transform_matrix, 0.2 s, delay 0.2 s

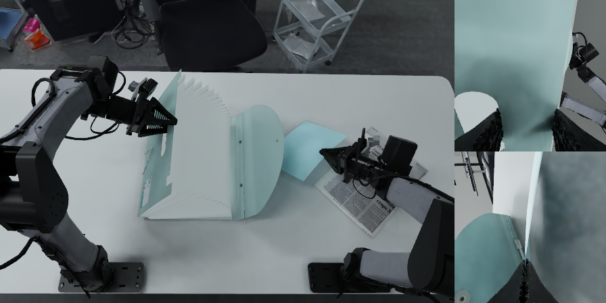R 320 -273 83, 62 63 -47, -38 -29 -88, 1. L 335 144 196, -4 -88 -48, 1 -48 88, 42. Camera -33 15 809, 44 -2 -90, 0 -100 2
right matrix: 0.689 -0.377 0.618 0.320 -0.722 -0.289 0.628 -0.273 -0.058 -0.880 -0.472 0.083; gripper: 0.001
left matrix: 0.999 0.007 -0.035 0.335 -0.028 -0.479 -0.877 0.144 -0.023 0.878 -0.479 0.196; gripper: 0.042

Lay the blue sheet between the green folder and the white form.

right matrix: 0.669 -0.349 0.656 0.315 -0.743 -0.302 0.597 -0.260 -0.010 -0.887 -0.462 0.066; gripper: 0.017
left gripper: 0.000
